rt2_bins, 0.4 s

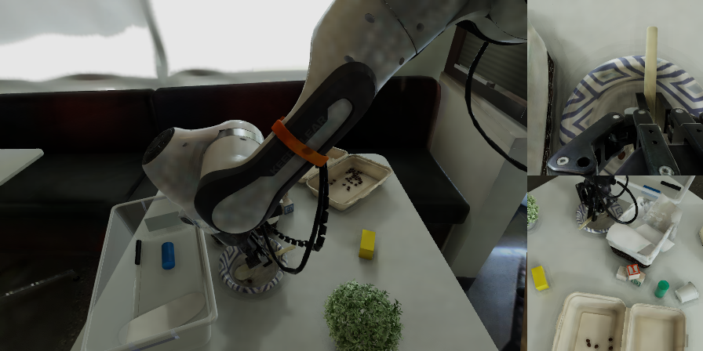R 567 189 43, -24 -34 -91, -82 57 0, 10. Camera 291 481 544, 54 -61 -57, -78 -63 -7

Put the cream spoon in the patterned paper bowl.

0 127 128 128 128 128 128 254
